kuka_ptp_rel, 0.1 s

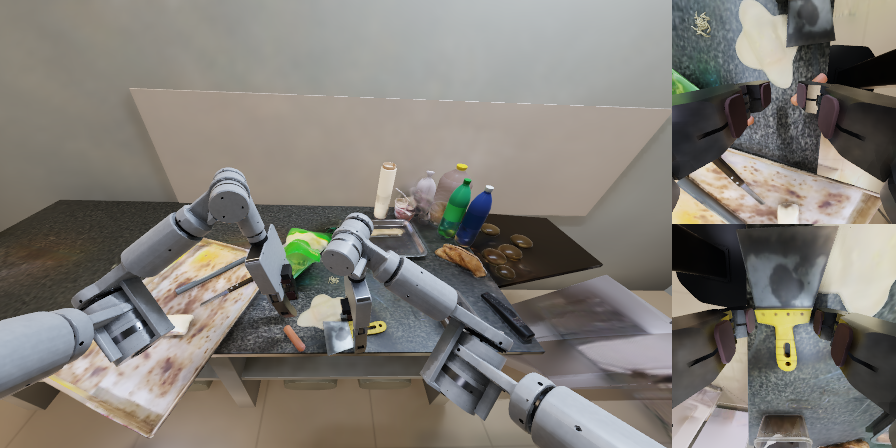R joints 151 -111 34 65 41 -116 147, 460 -89 14, 1 -7 -100, 99 13 0, 100. L joints -139 -90 141 -95 -50 110 19, 502 121 95, 0 -22 -97, -100 -1 0, 51. Torso joints 342. Base. Camera 61 1 760, 80 -2 -60, 0 -100 4

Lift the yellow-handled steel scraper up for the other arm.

R: GRIP(100.9)
L: GRIP(53.2)
